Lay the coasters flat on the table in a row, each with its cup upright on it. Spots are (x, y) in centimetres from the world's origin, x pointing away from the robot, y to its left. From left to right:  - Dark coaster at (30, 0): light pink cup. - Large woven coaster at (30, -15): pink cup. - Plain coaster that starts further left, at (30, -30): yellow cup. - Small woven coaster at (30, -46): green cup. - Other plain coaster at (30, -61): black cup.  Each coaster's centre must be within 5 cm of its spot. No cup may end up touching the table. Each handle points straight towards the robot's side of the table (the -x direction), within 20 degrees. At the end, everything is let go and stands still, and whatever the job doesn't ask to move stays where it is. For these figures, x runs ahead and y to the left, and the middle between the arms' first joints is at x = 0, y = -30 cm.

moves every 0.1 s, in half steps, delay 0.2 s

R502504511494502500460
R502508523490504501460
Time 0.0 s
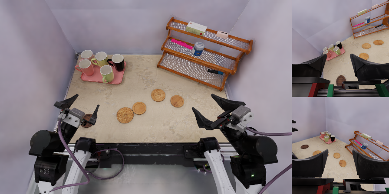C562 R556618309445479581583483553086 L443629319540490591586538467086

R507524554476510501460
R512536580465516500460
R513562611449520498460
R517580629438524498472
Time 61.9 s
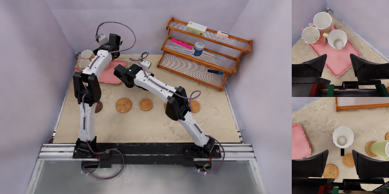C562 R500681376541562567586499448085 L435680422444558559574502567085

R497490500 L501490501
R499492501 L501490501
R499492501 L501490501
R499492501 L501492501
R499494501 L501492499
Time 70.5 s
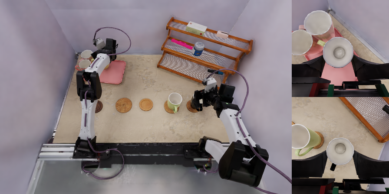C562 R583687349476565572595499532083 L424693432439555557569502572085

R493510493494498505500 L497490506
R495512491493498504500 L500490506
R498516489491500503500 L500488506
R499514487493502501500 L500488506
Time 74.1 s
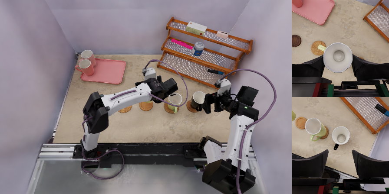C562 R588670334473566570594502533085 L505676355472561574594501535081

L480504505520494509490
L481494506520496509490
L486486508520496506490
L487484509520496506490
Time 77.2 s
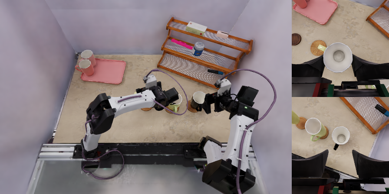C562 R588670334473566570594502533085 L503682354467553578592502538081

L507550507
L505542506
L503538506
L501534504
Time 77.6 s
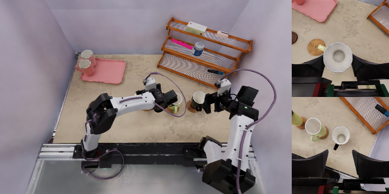C562 R588670334473566570594502533085 L503687354467553578592500538081

L501534504
L498534504
L498534504496500504490
L499532501496500504490
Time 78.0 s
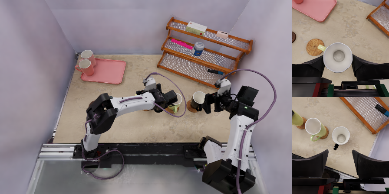C562 R588670334473566570594502533085 L504687354468553579592499538081

L500528500496500504514
L500520500497500503505
L499510499499500501505
L499504499
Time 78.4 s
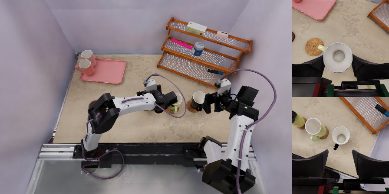C562 R588670334473566570594502533085 L504690354468553578592500538083

L499506499
L499504499
L505494490
L509486480
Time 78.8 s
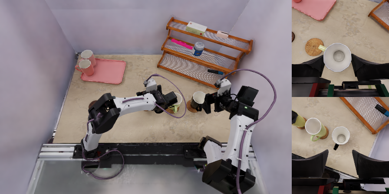C562 R588670334473566570594502533085 L504691354467553578593501538085

L514458468
L517430460
L517374454502502490500
L504336452505506485500
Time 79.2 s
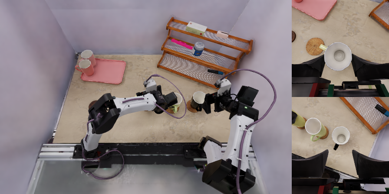C562 R588670334473566570594502533085 L504689352467553578592501538085

L487366466502520487500
L479394478502536490500
L475440491499552496500
L489482500496564501500
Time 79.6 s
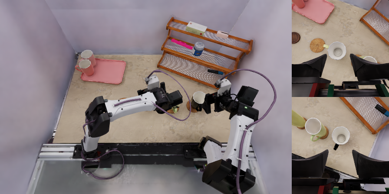C562 R588670334473566570594502533085 L507672348474553581594495533085

L507508510494578503500
L519510520493588501500
L528508521494598500500
L536502521493606498500
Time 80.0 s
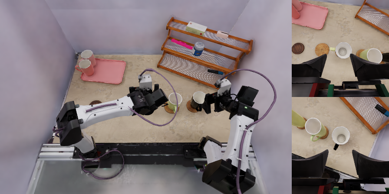C562 R588670334473566570594502533085 L499671346493555583600500508085

L539502515493612498500
L538506511493616498500
L537500504494618497500
L534494498495622494500
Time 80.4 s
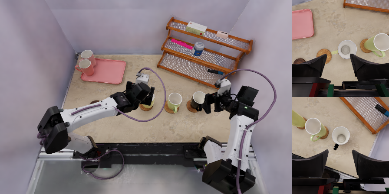C562 R588670334473566570594502533085 L496677351522562575595504469085

L533482491496622493500
L529478487497624491500
L529476484497624491500
L527476482496624493500
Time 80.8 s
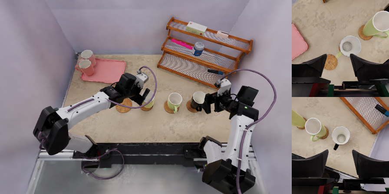C562 R588670334473566570594502533085 L493681354550568554572503430085

L522478479495620491500
L514480471495618491500
L512482464493598490500
L511480459492580488500
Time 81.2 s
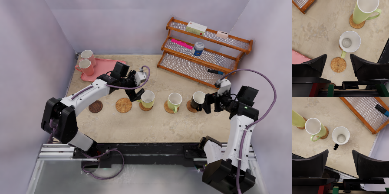C562 R588670334473566570594502533085 L493681358566571523530503405085

L514478454491554487500
L517474460491536484500
L518472467492522483500
L519470477492514483500
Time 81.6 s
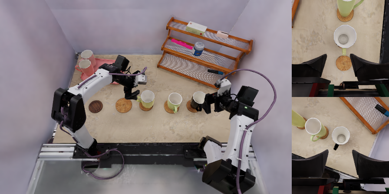C562 R588670334473566570594502533085 L492682357568574500498502400085

L520470484492510483500
L520470484492508483500
L520472486492508483500
L517478489492506486500
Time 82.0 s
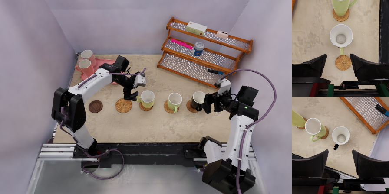C562 R588670334473566570594502533085 L492682355568573496493501400085

L513486491495504489500
L510492493496502493500
L506500495
L502502496
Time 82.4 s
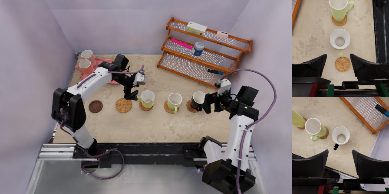C562 R588670334473566570594502533085 L494678354572569493490499400085

L499504499
L499504499
L499506499
L499504499
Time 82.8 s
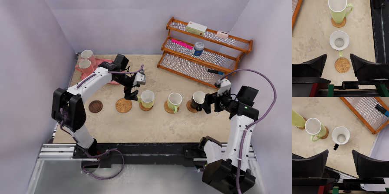C562 R588670334473566570594502533085 L494678353573568491490499401085

L499504499
L497504500
L497504500
L499504499
L499504499
hold
hold
L501498504
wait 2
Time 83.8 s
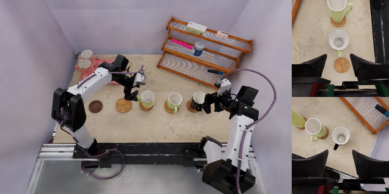C562 R588670334473566570594502533085 L494679353573568491490498401085

hold
L506508500
L513518496501498501500
L524542491501494504500
L534560487500490506500
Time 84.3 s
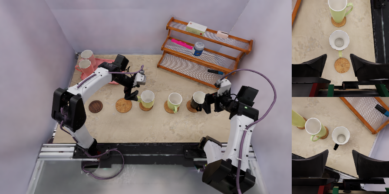C562 R588670334473566570594502533085 L494679353573568492490498400085

L547558489503490506500
L552546497506490503500
L553524510508492500500
L553518513506492500500
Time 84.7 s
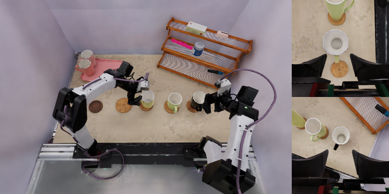C562 R588670334473566570594502533085 L498688349571570492493496400085

L551514513503494500500
L551514507
L549506503
L548498504
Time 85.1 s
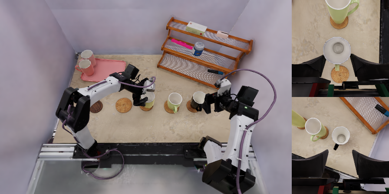C562 R588670334473566570594502533085 L505691350570571497497499400085

L538492505
L529490508
L520490509503500497460
L517490509503502497460
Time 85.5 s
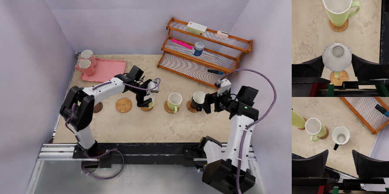C562 R588670334473566570594502533085 L509693349570572497497498400085

L518490508503502497460
L518490508503502497460
L515490508503502497460
L511492506
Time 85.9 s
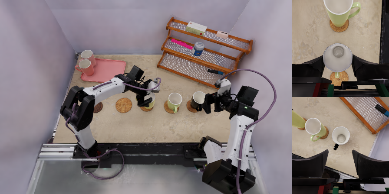C562 R588670334473566570594502533085 L510693350570572497498498400081

L507492504
L504460504
L501426507
L500414506506492495490
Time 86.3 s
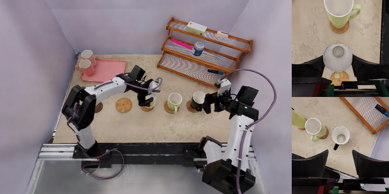C562 R588670334473566570594502533085 L511692350570572497497498400081

L497418506509484492490
L487448498506462495490
L487462498503444494490
L487478504502426496490
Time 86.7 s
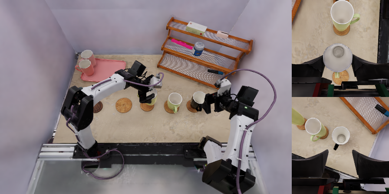C562 R588670334473566570594502533085 L512685352570571500501499400081

L491488514503416494490
L491488528506410495490
L489488535507406493490
L487478539512402492490
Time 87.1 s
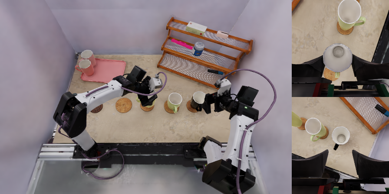C562 R588670334473566570594502533085 L510685349564574518530497405081

L487470542514400489490
L485466539516400491490
L480462538517398489490
L476462539517398489490
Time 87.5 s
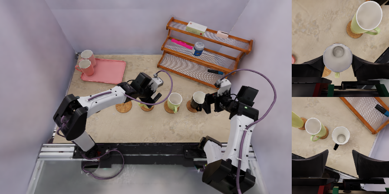C562 R588670334473566570594502533085 L510688350549577540564499424081

L475462540517396492490
L473464542516398493490
L472472540516400496490
L466480531513416499490
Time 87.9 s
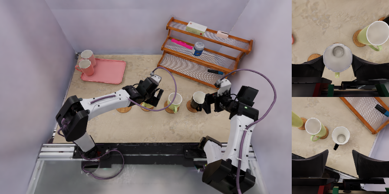C562 R588670334473566570594502533085 L509686351529575559590500456081

L461484526513432502490
L461484520511452503490
L463482519513468505490
L470480517513478505490
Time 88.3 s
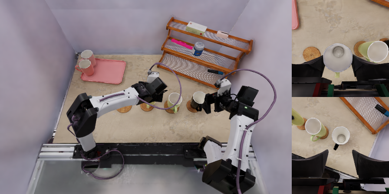C562 R588670334473566570594502533085 L509685353509574566599499488081

L475478518513484505490
L480478519514488503490
L482478519514488503490
L484478518513490505490
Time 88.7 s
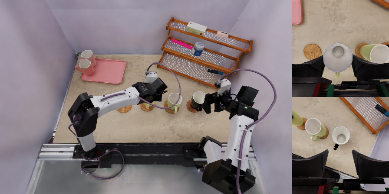C562 R588670334473566570594502533085 L508686353504575566600499495081

L487482515511492503490
L491484511508496503490
L493490507
L497494503
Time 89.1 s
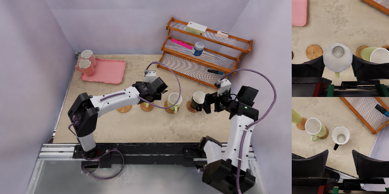C562 R588670334473566570594502533085 L506684355500572569600501499081

L499496501
L500496500
hold
hold
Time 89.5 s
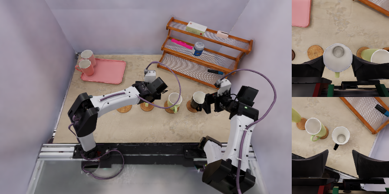C562 R588670334473566570594502533085 L505683356498571571600502500081

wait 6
L500508494500498497490
L500520489500494497490
L500536486500492497490
L499552484499490499490
L496558484499492501490
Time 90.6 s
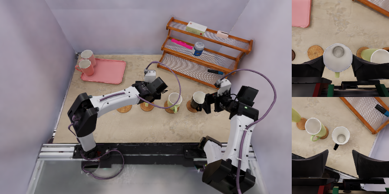C562 R588670334473566570594502533085 L506683356499570571600502500081

L496558490499494501490
L496548496
L497542497
L497536497
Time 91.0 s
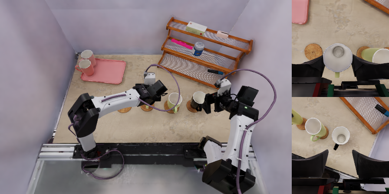C562 R588670334473566570594502533085 L506687354499571571600500502081

L496534496498496504490
L495536494498496504490
L492536494498496507490
L495534494498496507490
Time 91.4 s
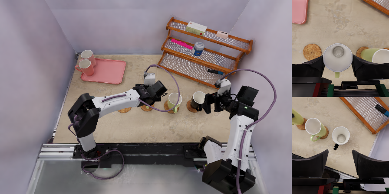C562 R588670334473566570594502533085 L506687354499570571600499502081

L496528496497498506514
L499518499498498504505
L499508499499500501505
L497506497
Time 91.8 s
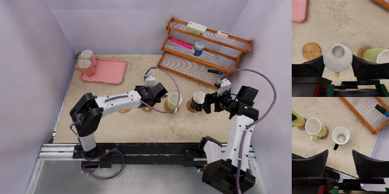C562 R588670334473566570594502533085 L505691354497570571600501504083

L499508493
L499508493
L499492482497502500500
L499476473497502497500
L498454460
L497430450
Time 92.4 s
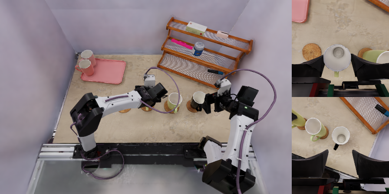C562 R588670334473566570594502533085 L505690354496569572600501505085

L492402450
L490380460
L468388486502494496500
L439410505503490497500
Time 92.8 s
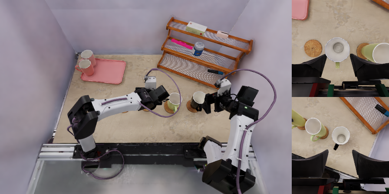C562 R588670334473566570594502533085 L507685348498570571600500503085

L394450533503484503500
L364478559501478504500
L338506581498476510500
L337518590497478508500
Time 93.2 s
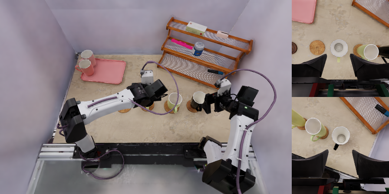C562 R588670334473566570594502533085 L501673349498569573600495507085

L350518591497482506500
L357514590497486503500
L361506592500488500500
L363500590503490497500
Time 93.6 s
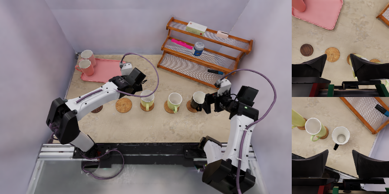C562 R588670334473566570594502533085 L477676361482569570597501524085

L364496592503490497500
L363498593503490497500
L364502598503490497500
L367504603503490497500
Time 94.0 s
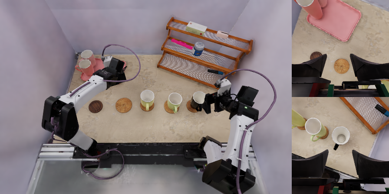C562 R588670334473566570594502533085 L452679375472569566593502537085

L369496612506490497500
L369486615509490497500
L381482607509492497500
L391484594509494497500
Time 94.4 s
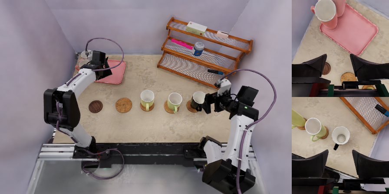C562 R588670334473566570594502533085 L425683390462570560586503550085

L424484571506498497500
L449484554506502497500
L476482536506506497500
L491482522504508499500
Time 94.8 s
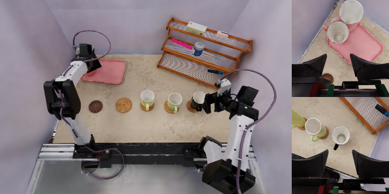C562 R588670334473566570594502533085 L408683402457569558582502558085

L497484517504506499500
L497484517504506499500
L497482517504506499500
L497484517504506499500
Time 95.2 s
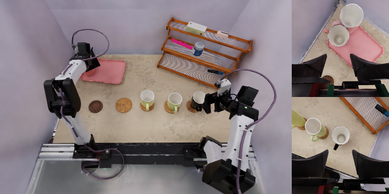C562 R588670334473566570594502533085 L407683403458569558582502557085

L495484515504504499500
L494492508
L496498504
hold
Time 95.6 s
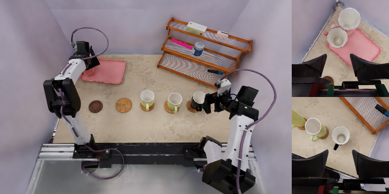C562 R588670334473566570594502533085 L407681405459568560583501555085

hold
hold
hold
hold
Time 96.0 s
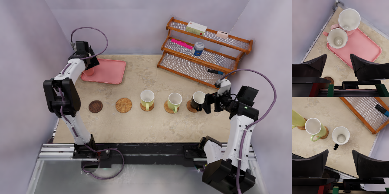C562 R588670334473566570594502533085 L406682405460569560584501555085

L494512505
L488526511
L478552521
L474572527499502499500
L471566533
L472552537
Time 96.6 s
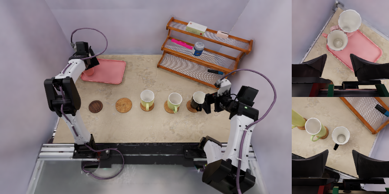C562 R588670334473566570594502533085 L404685408459568561583500555085

L473524542
L476498550506504500500
L477488546506502500500
L480494538
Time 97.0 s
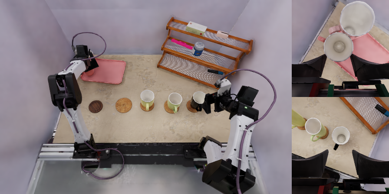C562 R588670334473566570594502533085 L400695413460570559583501555085

L488502519
L497510503
L503510492494502500460
L505508490494502500460
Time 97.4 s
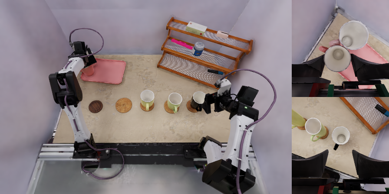C562 R588670334473566570594502533085 L396693420460567562583499555085

L506508492494502500460
L506508492494502500460
L506508492494502500460
L506508492
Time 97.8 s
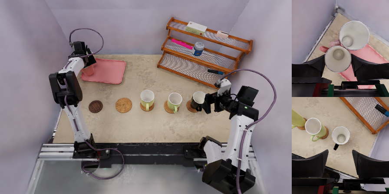C562 R588670334473566570594502533085 L396693420460567562583499555081

L506508492
L506474489497502500490
L507442488500502500490
L511396473503502500490
L512352466508500500490
L531324449516500502490
L548296444528498504490
